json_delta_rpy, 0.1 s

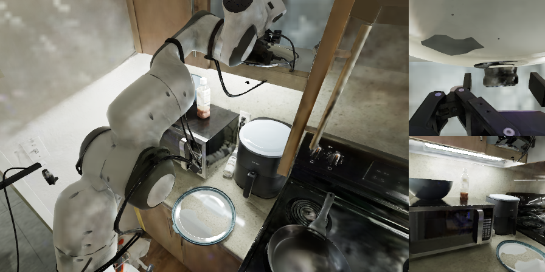R 799 -77 704, 90 7 -44, -7 100 0, 70. Camera -5 -322 883, 68 42 -61, 53 -85 0

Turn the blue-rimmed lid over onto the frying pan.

{"arm": {"position": {"x": -2.9, "y": 0.1, "z": 1.1}, "grip": 0.80}}
